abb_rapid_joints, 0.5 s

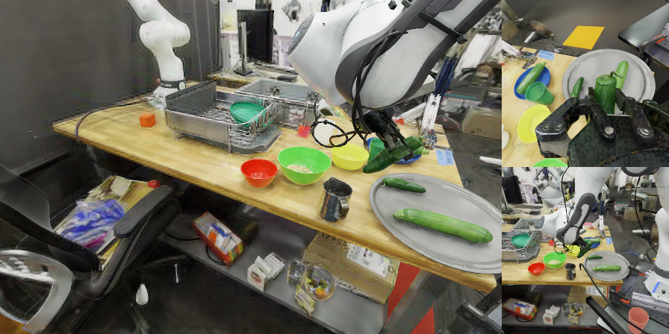R joints 47 28 -28 -122 -27 110 -19, 449 3 194, -27 -73 -62, -83 50 -23, 36. Camera 186 519 444, 74 -39 -55, -45 -89 2
MoveAbsJ [47.1,27.8,-28.4,-122.0,-27.0,110.3,-18.7], vmax, fine, tool0;
g_MoveTo 35.6;

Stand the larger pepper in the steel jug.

MoveAbsJ [53.2,42.3,-24.8,-104.9,-33.7,92.0,-26.9], vmax, fine, tool0;
g_MoveTo 0.0;
